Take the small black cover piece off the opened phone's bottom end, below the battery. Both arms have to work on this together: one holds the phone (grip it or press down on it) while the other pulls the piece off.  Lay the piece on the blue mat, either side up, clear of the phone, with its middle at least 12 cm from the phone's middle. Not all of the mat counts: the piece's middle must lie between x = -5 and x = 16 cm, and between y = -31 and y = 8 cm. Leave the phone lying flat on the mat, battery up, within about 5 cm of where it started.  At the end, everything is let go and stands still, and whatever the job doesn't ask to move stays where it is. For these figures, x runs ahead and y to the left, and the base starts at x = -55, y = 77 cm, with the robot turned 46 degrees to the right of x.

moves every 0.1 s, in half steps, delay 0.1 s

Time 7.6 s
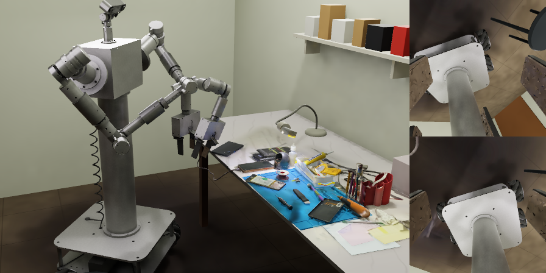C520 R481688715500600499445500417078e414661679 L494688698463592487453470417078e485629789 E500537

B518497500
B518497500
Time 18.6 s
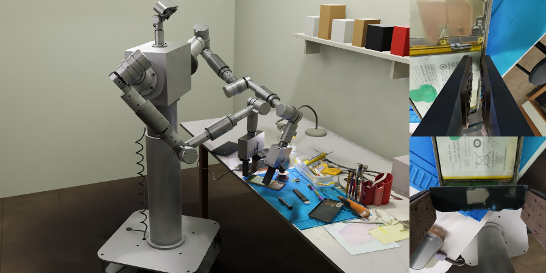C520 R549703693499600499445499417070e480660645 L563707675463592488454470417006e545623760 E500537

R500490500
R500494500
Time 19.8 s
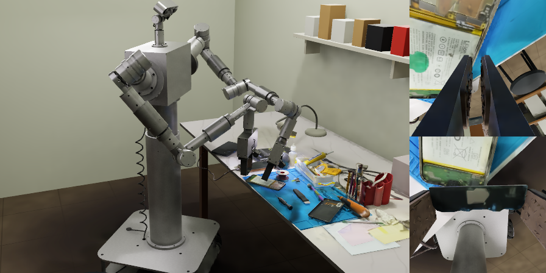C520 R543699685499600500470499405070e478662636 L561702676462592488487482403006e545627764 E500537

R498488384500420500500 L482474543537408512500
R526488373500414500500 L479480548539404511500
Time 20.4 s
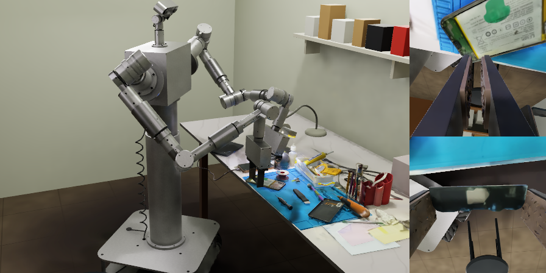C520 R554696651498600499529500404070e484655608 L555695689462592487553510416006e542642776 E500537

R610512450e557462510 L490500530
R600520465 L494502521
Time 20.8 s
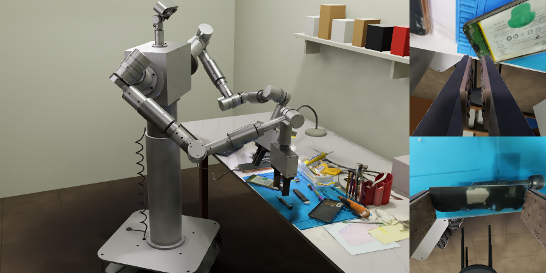C520 R576700641499600500528500404070e495647609 L554695694462592488553511416006e541646781 E500537

R542538494
R527536498
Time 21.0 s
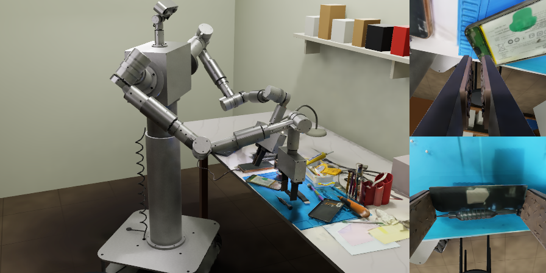C520 R582703639499600500528500404070e498645611 L554695695462592488553511416006e542646782 E500537

R513530500
R506522500
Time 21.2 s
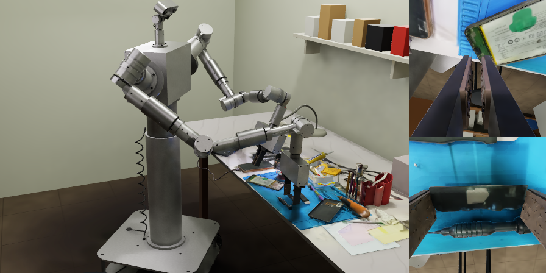C520 R584707639499600500528500404070e499644612 L554695695462592488553511416006e543646782 E500537

R502516499 Le513496509
R501512502e495508512 Le516494510
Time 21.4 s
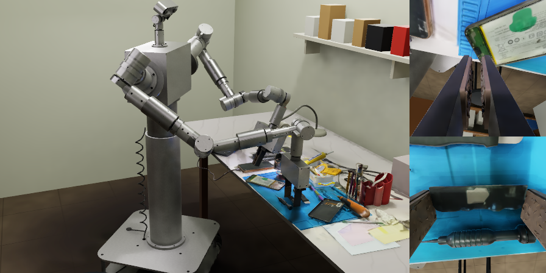C520 R584709639499600500528500404070e499644612 L554695695462592488553511416006e543646782 E500537

R500508500e495508512
R500504500
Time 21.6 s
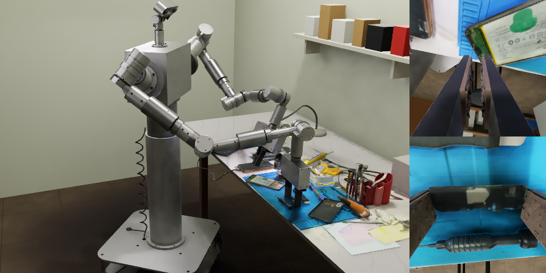C520 R585710639499600499528500404070e499645613 L554695695462592488553511416006e544645783 E500537

hold
hold
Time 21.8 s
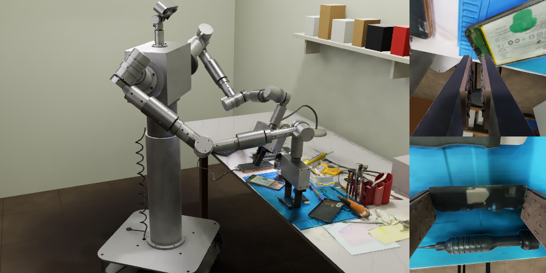C520 R585710639499600499528500404070e499645614 L554695695462592488554511416006e544645783 E500537

hold
hold
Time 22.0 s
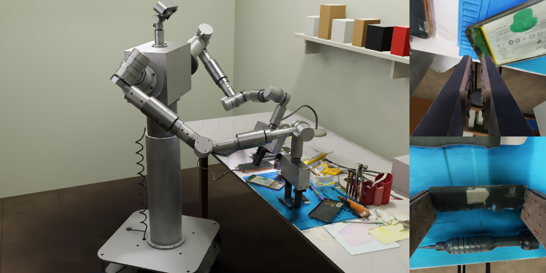C520 R585710639499600499528500404070e499645614 L554695695462592488553511416006e544645783 E500537

hold
hold
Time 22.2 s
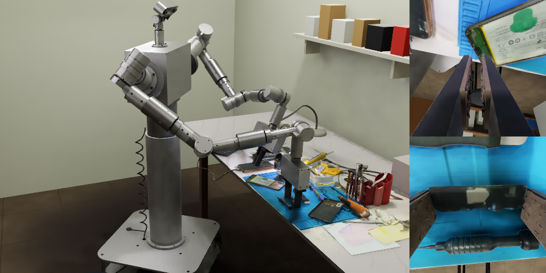C520 R585710639499600499528500404070e499645614 L554695695462592488553511416006e544645783 E500537

R500502500500500500514
R500500500500500500508
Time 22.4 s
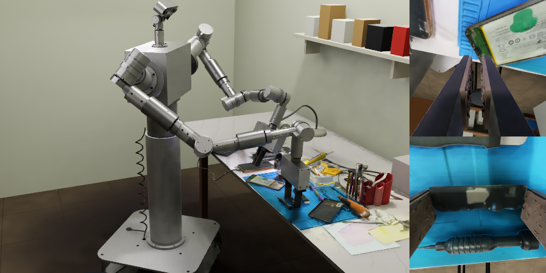C520 R585710639499600499528500404072e499645614 L554695695462592488553511416006e544645783 E500537

hold
hold
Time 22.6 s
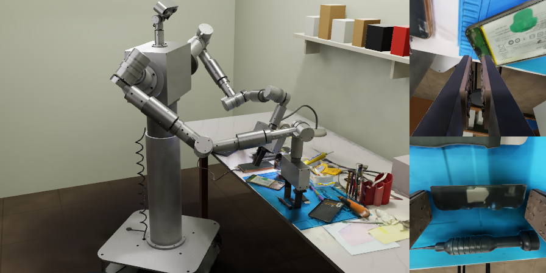C520 R585710639499600499528500404077e499645614 L554695695462592488553511416006e544645783 E500537

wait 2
R500492500
R500482500
R500460500
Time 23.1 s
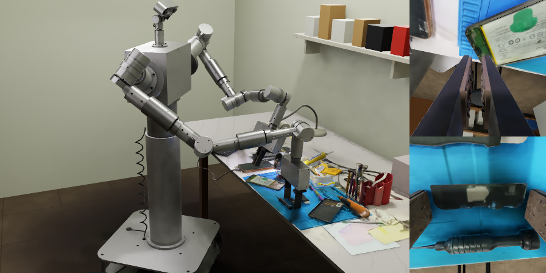C520 R584710639499600499528500404077e499645614 L554695695462592488553511416006e544645783 E500537

R500442500
R502432499
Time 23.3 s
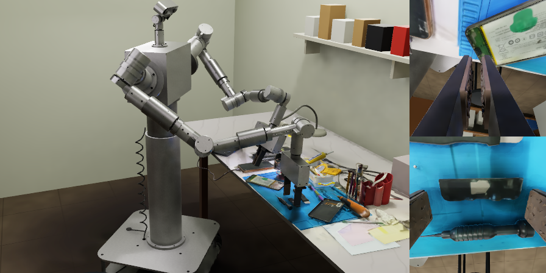C520 R584706639498600499528500404077e500644614 L554695695462592488553511416006e544645783 E500537

R502430499
R502444501
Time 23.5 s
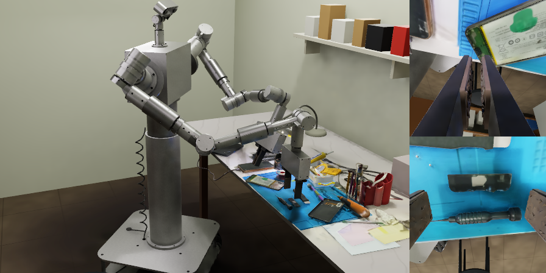C520 R584700639498600499528500404077e501643613 L554695695462592488553511416006e544645783 E500537

R502460499e507494510
R500482500e501500510
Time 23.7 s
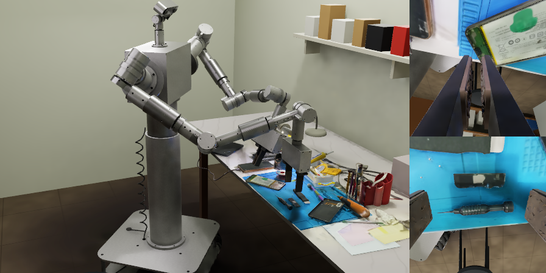C520 R585692639499600499528500404077e503641613 L554695695462592488553511416006e544645783 E500537

R500496500
hold
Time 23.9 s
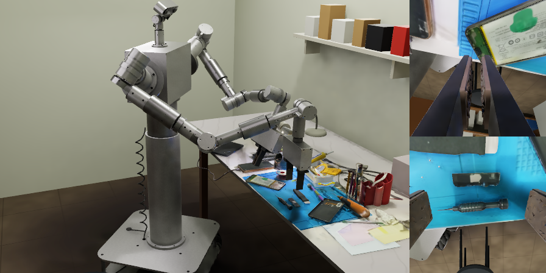C520 R585691639499600499528500404077e503641614 L554695695462592488553511416006e544645783 E500537

hold
hold
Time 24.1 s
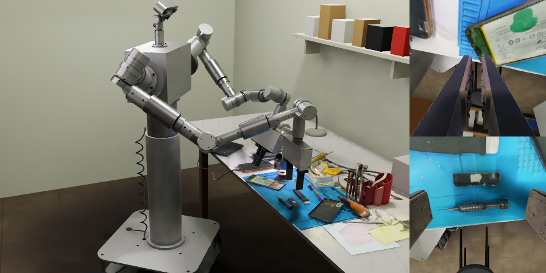C520 R585691639499600499528500404077e503641614 L554695695462592488553511416006e544645783 E500537

hold
hold
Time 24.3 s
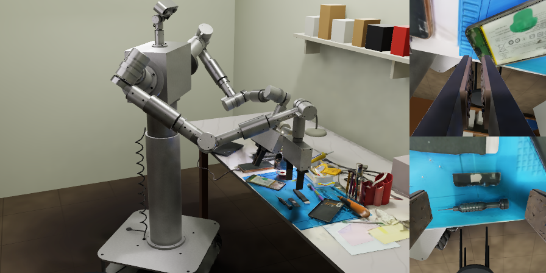C520 R585691639499600500528500404077e503641614 L554695695462592488553511416006e544645783 E500537

hold
hold
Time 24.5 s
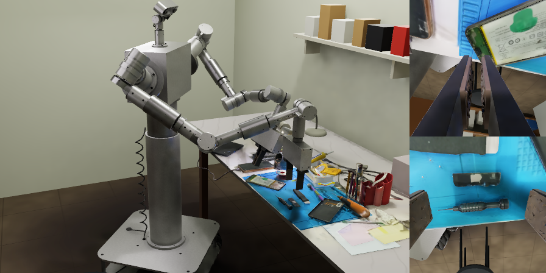C520 R585691639499600500528500404077e503641614 L554695695462592488553511416006e544645783 E500537

hold
hold
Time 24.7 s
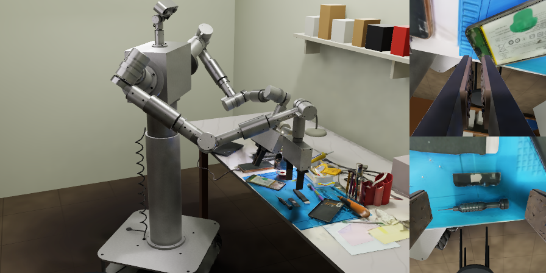C520 R585691639499600500528500404077e503641614 L554695695462592488553511416006e544645783 E500537

hold
hold
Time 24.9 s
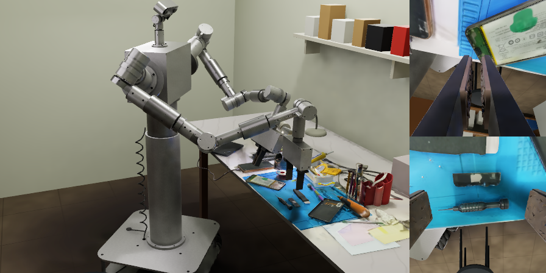C520 R585691639499600500528500404077e503641614 L554695695462592488553511416006e544645783 E500537

hold
hold
